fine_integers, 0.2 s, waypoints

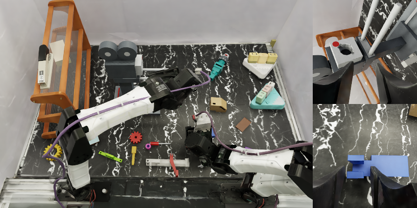R 216 -120 44, 85 14 -50, 16 -99 0, 41. L 340 39 255, 87 16 -47, -43 -24 -87, 34. Camera -172 -4 921, 52 4 -85, 2 -100 -4
21557,-12046,4421,-26455,-2166,-15228,4123,34010,3914,25492,-18004,12705,-9216,3421

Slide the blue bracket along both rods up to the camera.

21595,-11779,4545,-26394,-2370,-15064,4194,34015,3900,25491,-18023,12687,-9231,3458
